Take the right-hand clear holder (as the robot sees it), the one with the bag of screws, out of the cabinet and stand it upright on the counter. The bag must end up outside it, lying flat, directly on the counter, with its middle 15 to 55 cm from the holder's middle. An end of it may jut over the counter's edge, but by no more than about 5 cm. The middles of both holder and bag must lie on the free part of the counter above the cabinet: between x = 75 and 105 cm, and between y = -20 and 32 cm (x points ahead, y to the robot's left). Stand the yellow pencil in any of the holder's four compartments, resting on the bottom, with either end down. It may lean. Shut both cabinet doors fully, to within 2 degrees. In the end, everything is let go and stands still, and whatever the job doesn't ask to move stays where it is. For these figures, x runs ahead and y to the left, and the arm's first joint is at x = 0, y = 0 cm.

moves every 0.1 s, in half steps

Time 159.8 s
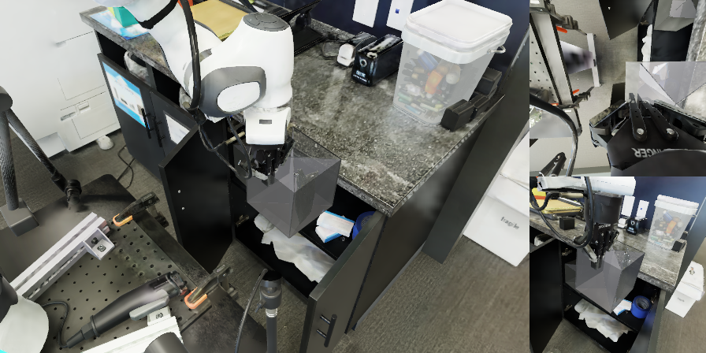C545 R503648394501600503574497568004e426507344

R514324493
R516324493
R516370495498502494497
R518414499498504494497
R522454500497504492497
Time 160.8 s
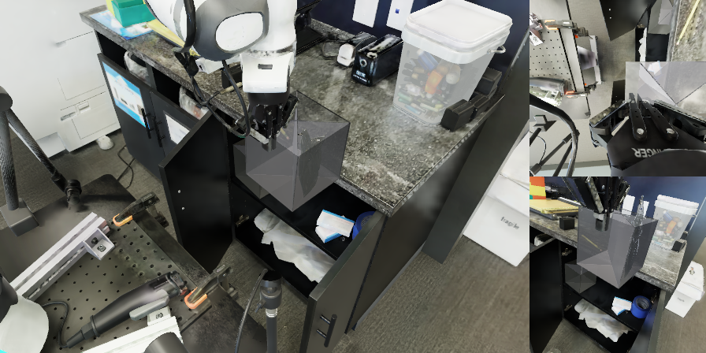C545 R503624392502600503574496567004e417499332

R517490507
R508496503
hold
R500504500
R500506500
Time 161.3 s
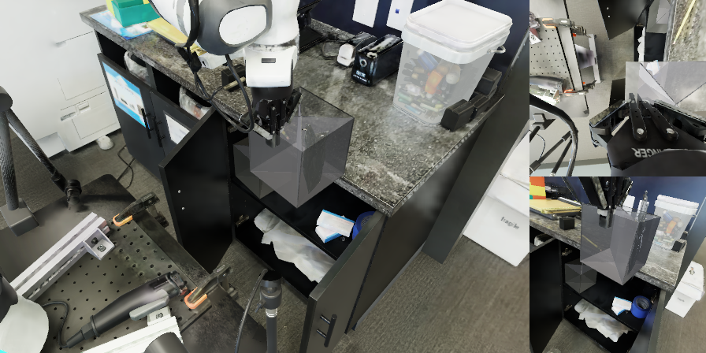C545 R505623393503600503574496567004e417499332

hold
hold
hold
hold
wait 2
R523498516
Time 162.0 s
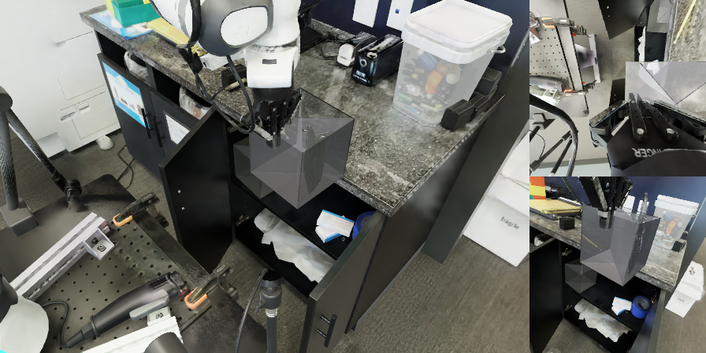C545 R505623393503600502574496567004e418500333

R548500533
R573502547
R563506540
R569512543
R573514547
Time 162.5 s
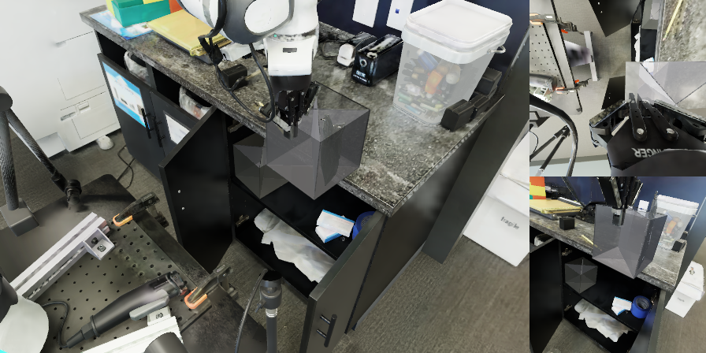C545 R515623399505600501574496567004e423503339

R582512552
R565510544
R569510547504498504497
R572512551504498504497
R582510558506498504497
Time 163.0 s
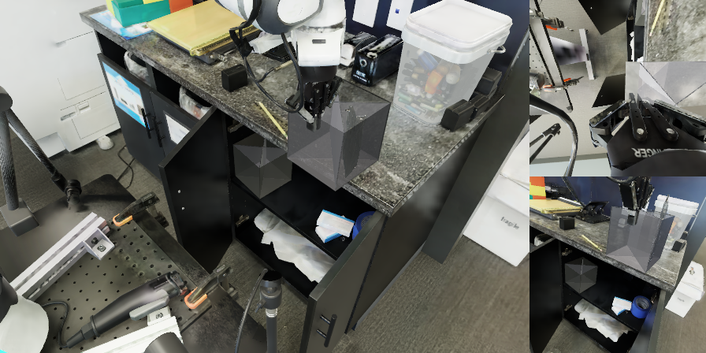C545 R527623406505600500575496567004e430510347

R565510548506498506497
R570514551506498506497
R574514553506498506497
R582512560506498506497
R566512552506498506497
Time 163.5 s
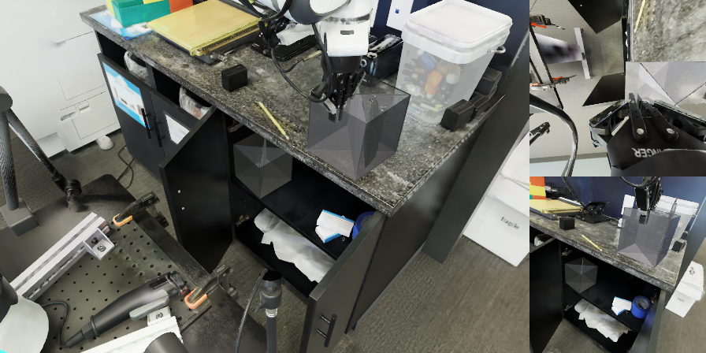C545 R539623413505600499575497566004e438519354

R568526553508498505497
R570540555508498505497
R555538544508498505497
R547550537508498503497
R536560532508498503497
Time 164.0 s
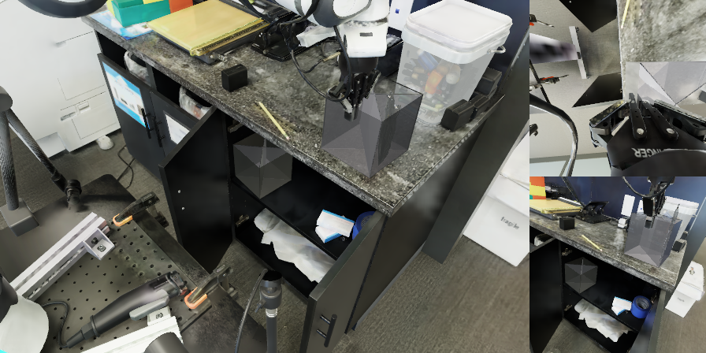C545 R548628420505600499575497566004e445530359

R524556524508498505497
R518550521508498505497
R515534515510498505497
R513522513510498503497
R511512511510498503527
